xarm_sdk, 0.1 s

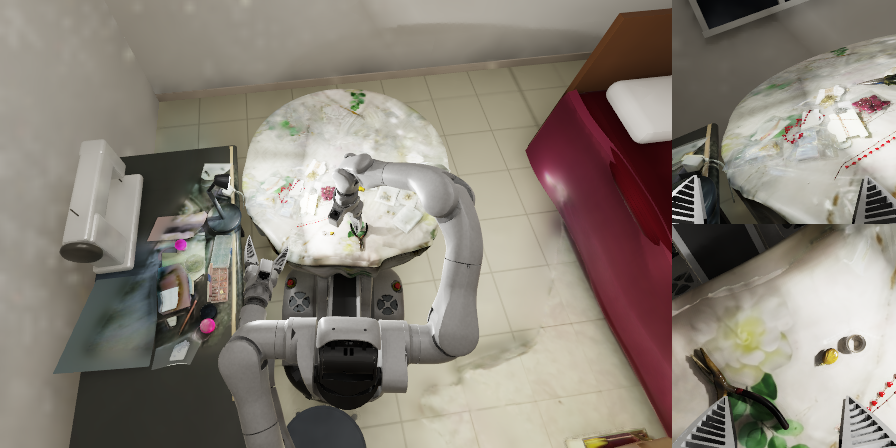R 480 2 57, 0 -1 -100, 47 88 -1, 84. L 364 263 122, 94 1 -35, -11 -94 -31, 119. Camera -163 20 1300, 46 1 -89, 3 -100 0
right.set_servo_cartesian([480.2, 1.8, 57.3, -179.5, 0.5, 152.1])
right.set_gripper_position(598)
left.set_servo_cartesian([364.2, 263.1, 121.6, -138.4, -62.2, -44.6])
left.set_gripper_position(844)

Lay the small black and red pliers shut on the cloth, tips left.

right.set_servo_cartesian([482.9, -11.5, 57.7, -180.0, 0.2, 161.6])
right.set_gripper_position(607)
